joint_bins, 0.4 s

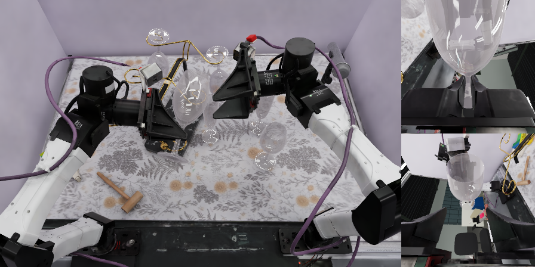R joints 23 77 72 -1 -72 74, 212 -24 405, -9 99 -5, 21 -3 -98, 91. L joints -23 62 67 -23 68 -59, 148 56 388, -4 -99 -12, -26 -11 96, 11. Camera -190 3 940, 52 2 -85, 0 -100 -2

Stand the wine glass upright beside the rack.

148 144 142 135 150 129 254 128 127 127 130 126 128 0
